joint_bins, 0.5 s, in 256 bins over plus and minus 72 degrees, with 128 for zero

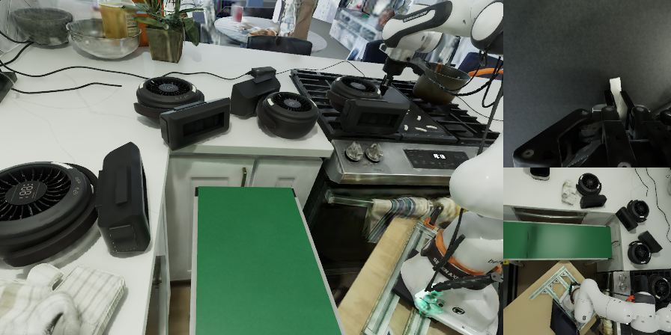R joints -56 32 5 -85 -2 118 -64, 436 -556 59, 0 -1 -100, -22 97 -1, 11. Camera 180 637 486, 44 -64 -63, -74 -66 15

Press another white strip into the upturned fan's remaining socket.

129 121 129 133 127 118 129 0
